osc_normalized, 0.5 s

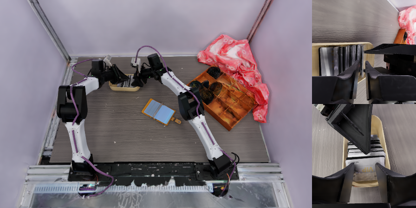R 517 116 52, 9 92 -37, 99 -11 -4, 49. L 528 159 64, 60 -62 -51, -3 -65 76, 14. Camera -158 -29 966, 49 1 -87, -1 -100 -2

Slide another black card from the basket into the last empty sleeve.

[-0.001, 0.000, 0.000, 0.000, 0.000, 0.000, -0.12, 0.002, 0.005, -0.006, 0.000, 0.000, 0.000, 0.68]
